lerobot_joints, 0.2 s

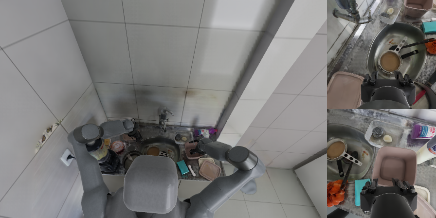R joints 80 50 -147 106 129 -25 0, 487 -317 265, 27 11 -96, 34 -94 -1, 45. L joints -65 -66 125 -88 -95 21 27, 550 135 298, 18 -33 -93, -91 -42 -3, 53. Camera -97 -69 1400, 69 3 -72, 7 -100 3
{"right_j1.pos": 80.5, "right_j2.pos": 50.0, "right_j3.pos": -147.1, "right_j4.pos": 105.9, "right_j5.pos": 128.7, "right_j6.pos": -25.4, "right_j7.pos": -0.2, "right_grip.pos": 51, "left_j1.pos": -64.7, "left_j2.pos": -66.3, "left_j3.pos": 125.5, "left_j4.pos": -88.5, "left_j5.pos": -94.9, "left_j6.pos": 20.7, "left_j7.pos": 27.5, "left_grip.pos": 60}

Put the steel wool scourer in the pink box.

{"right_j1.pos": 78.5, "right_j2.pos": 50.9, "right_j3.pos": -145.5, "right_j4.pos": 104.1, "right_j5.pos": 127.9, "right_j6.pos": -25.1, "right_j7.pos": -1.3, "right_grip.pos": 52, "left_j1.pos": -63.8, "left_j2.pos": -67.1, "left_j3.pos": 126.5, "left_j4.pos": -85.9, "left_j5.pos": -93.0, "left_j6.pos": 20.4, "left_j7.pos": 30.2, "left_grip.pos": 59}
